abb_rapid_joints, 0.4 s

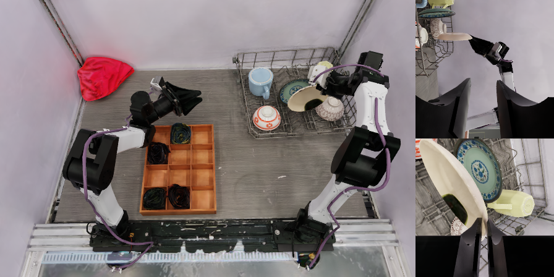R joints -22 104 94 -47 -38 -92, 460 -403 212, 63 42 -65, 77 -29 57, 4. L joints -18 103 51 57 38 -97, 403 41 248, 57 -82 5, 3 8 100, 30. Camera -170 -5 965, 49 1 -87, -1 -100 -2
T_ROB_R: MoveAbsJ [-22.5,103.8,94.1,-47.0,-38.4,-91.8], vmax, fine, tool0;
T_ROB_R: g_MoveTo 4.3;
T_ROB_L: MoveAbsJ [-17.5,103.0,50.9,56.7,38.2,-97.0], vmax, fine, tool0;
T_ROB_L: g_MoveTo 30.0;

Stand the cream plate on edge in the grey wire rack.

T_ROB_R: MoveAbsJ [-22.0,101.0,86.9,-39.9,-36.2,-87.7], vmax, fine, tool0;
T_ROB_R: g_MoveTo 0.0;
T_ROB_L: g_MoveTo 29.9;
